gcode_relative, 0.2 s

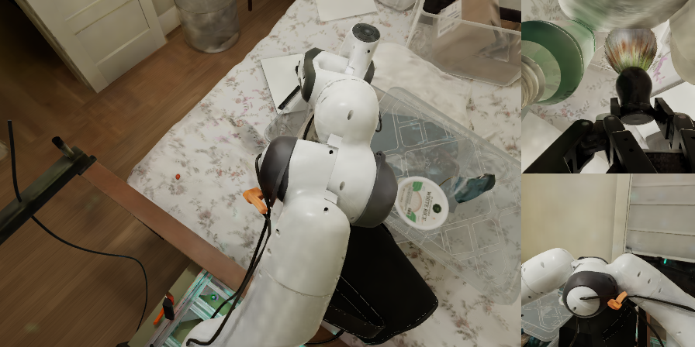R 767 218 134, 12 8 -99, -32 95 4, 38. Camera 84 53 965, 35 24 -91, 57 -82 0

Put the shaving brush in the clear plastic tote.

G91 G1 X0.3 Y0.4 Z-1.9 A0.0 B0.0 C0.0 S0.4
